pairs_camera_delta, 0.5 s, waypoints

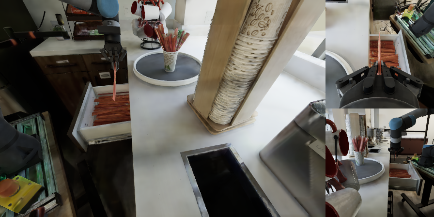R -241 -214 664, 1 97 23, -98 5 -17, 8. Camera 403, 2 -73 -68

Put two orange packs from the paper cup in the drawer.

position x=-15 y=+33 z=+14 rotation rx=-10.3 ry=+1.1 rz=-6.2 grip=-8
